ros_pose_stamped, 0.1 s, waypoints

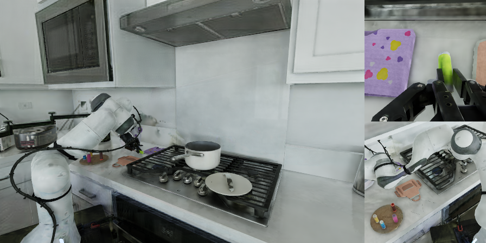R 424 -492 41, -48 -50 -72, -54 82 -21, 17. Camera -811 -56 465, 82 -54 -17, -55 -84 -1
pose: {position: {x: 0.4236, y: -0.4918, z: 0.0407}, orientation: {x: 0.228, y: -0.899, z: 0.199, w: 0.316}}
gripper: {position: 0.0169}

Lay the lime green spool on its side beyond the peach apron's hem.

pose: {position: {x: 0.4178, y: -0.4954, z: 0.0250}, orientation: {x: 0.268, y: -0.865, z: 0.126, w: 0.404}}
gripper: {position: 0.0004}
